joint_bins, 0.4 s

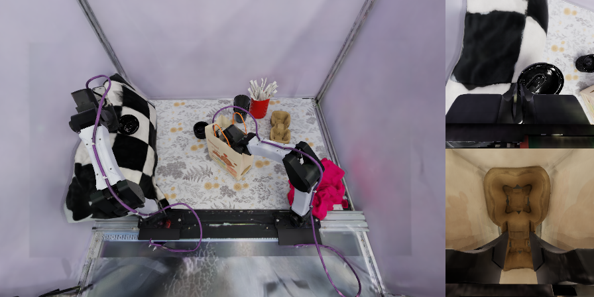R joints 43 106 72 -27 -1 -1, 300 -13 66, 35 35 -87, 71 -70 1, 39. L joints 27 82 97 -61 6 6, 316 457 312, 67 23 -71, 32 -95 0, 7. Camera -184 4 957, 51 2 -86, 1 -100 -2

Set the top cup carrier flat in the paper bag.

129 116 147 94 128 127 104 128 128 128 128 128 128 0
